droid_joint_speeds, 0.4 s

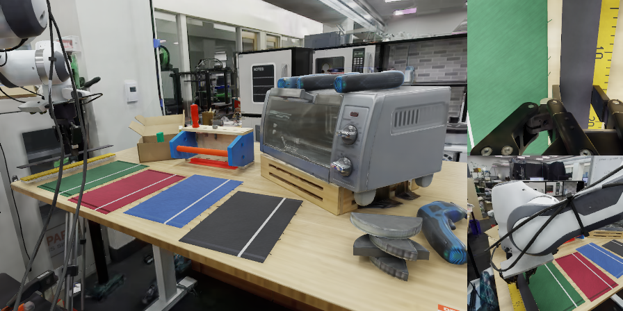R joints 46 53 4 -62 -4 114 51, 503 574 70, -2 -2 -100, 3 100 -2, 33. Camera -16 -410 305, 81 52 -28, 53 -85 -5

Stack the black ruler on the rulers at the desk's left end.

[0.04, 0.28, -0.01, 0.41, 0.00, -0.13, 0.02, 0.99]
